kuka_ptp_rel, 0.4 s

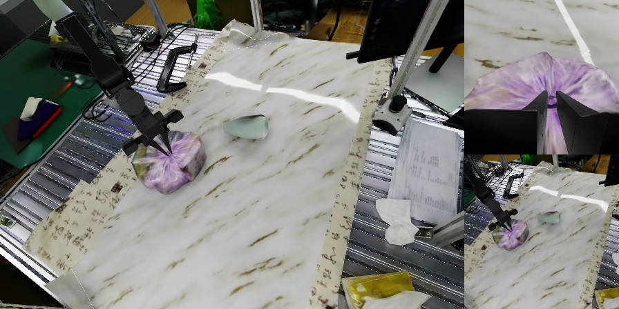R joints 171 108 83 -32 0 -1, -472 74 109, -53 8 -84, 13 99 1, 7. Camera -968 161 686, 48 -28 -83, -71 -68 -18

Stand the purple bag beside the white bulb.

PTP_REL {A1 -0.08, A2 -0.51, A3 2.15, A4 -2.73, A5 -0.04, A6 -0.07}
GRIP(0.0)
